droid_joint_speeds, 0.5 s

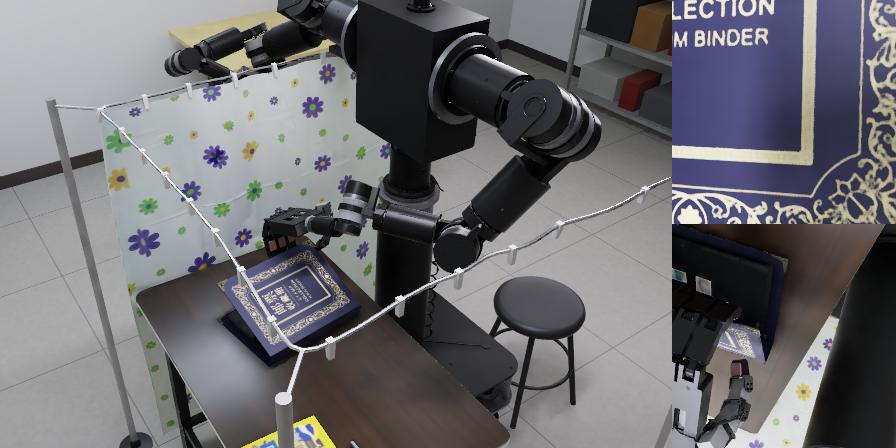R joints 126 -34 48 78 -88 135 151, 171 -556 351, -1 -2 -100, -66 75 -1, 117, tips -37 85 167, 68 210 227, 66 238 202, 64 257 169. L joints 55 106 144 59 114 37 52, 262 -124 158, -73 -42 -53, -68 47 56, 71, tips -26 -97 159, -14 -171 180, -22 -192 155, -20 -211 126. Camera 1128 1295 1386, -46 -68 -56, -83 56 0

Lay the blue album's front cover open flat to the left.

[0.00, 0.00, 0.00, 0.00, 0.00, 0.00, 0.00, 0.00, 0.000, 0.000, 0.000, 0.000, 0.000, 0.000, 0.000, 0.000, 0.000, 0.000, 0.000, 0.000, 0.03, -0.03, -0.08, 0.24, 0.28, 0.22, -0.28, 0.43, 0.000, 0.000, 0.000, 0.000, 0.000, 0.000, 0.000, 0.000, 0.000, 0.000, 0.000, 0.000]
